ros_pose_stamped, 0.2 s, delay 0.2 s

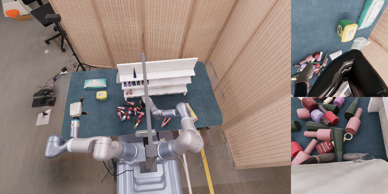R 431 40 14, -18 69 -70, 98 12 -13, 14, tips -10 96 110, -30 112 139, -36 77 107, -45 70 82, -59 66 69. L 357 453 216, 57 -45 -69, 81 22 54, 98, tips 2 68 139, 12 151 147, 21 79 91, 37 76 80, 50 77 62. Camera -143 14 1289, 46 -1 -89, -4 -100 0
right_pose: {position: {x: 0.4308, y: 0.0404, z: 0.0140}, orientation: {x: -0.631, y: -0.671, z: -0.209, w: 0.328}}
right_gripper: {position: 0.0145}
right_thumb: {thumb_x: -0.0098, thumb_y: 0.0956, thumb_z: 0.1104}
right_index: {index_x: -0.0298, index_y: 0.1124, index_z: 0.1386}
right_middle: {middle_x: -0.0363, middle_y: 0.0767, middle_z: 0.1069}
right_ring: {ring_x: -0.0454, ring_y: 0.0696, ring_z: 0.0815}
right_little: {little_x: -0.0589, little_y: 0.0660, little_z: 0.0695}
left_pose: {position: {x: 0.3569, y: 0.4529, z: 0.2164}, orientation: {x: 0.623, y: 0.674, z: 0.033, w: 0.395}}
left_gripper: {position: 0.0980}
left_thumb: {thumb_x: 0.0017, thumb_y: 0.0681, thumb_z: 0.1393}
left_index: {index_x: 0.0119, index_y: 0.1512, index_z: 0.1472}
left_middle: {middle_x: 0.0213, middle_y: 0.0789, middle_z: 0.0908}
left_ring: {ring_x: 0.0369, ring_y: 0.0761, ring_z: 0.0804}
left_little: {little_x: 0.0496, little_y: 0.0773, little_z: 0.0620}

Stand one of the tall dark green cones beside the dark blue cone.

right_pose: {position: {x: 0.4300, y: 0.0404, z: 0.0262}, orientation: {x: -0.629, y: -0.675, z: -0.207, w: 0.325}}
right_gripper: {position: 0.0000}
